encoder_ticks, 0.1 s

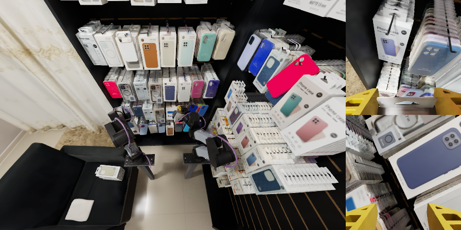R joints 15 61 13 47 -19 -58, 307 -72 510, 83 56 -2, 32 -43 84, 44. L joints 34 84 30 21 26 4, 346 360 400, 87 7 -50, 18 -97 18, 50. Camera -256 -7 1181, 61 -3 -80, -4 -100 2
2217,2747,2199,2580,1828,1387,44,2439,3009,2386,2289,2344,2092,50

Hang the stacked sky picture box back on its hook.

2288,2880,2220,2727,2030,1579,44,2472,3228,2417,2659,2411,2159,43
